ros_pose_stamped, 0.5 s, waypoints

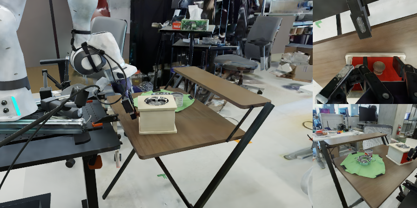R 436 -104 56, 31 -8 -95, 24 97 0, 52. Camera 213 -1038 486, 30 88 -37, 95 -32 0
pose: {position: {x: 0.4357, y: -0.1039, z: 0.0563}, orientation: {x: 0.121, y: 0.979, z: -0.022, w: 0.162}}
gripper: {position: 0.0524}

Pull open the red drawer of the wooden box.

pose: {position: {x: 0.4428, y: -0.1081, z: 0.0566}, orientation: {x: 0.128, y: 0.978, z: -0.021, w: 0.164}}
gripper: {position: 0.0520}
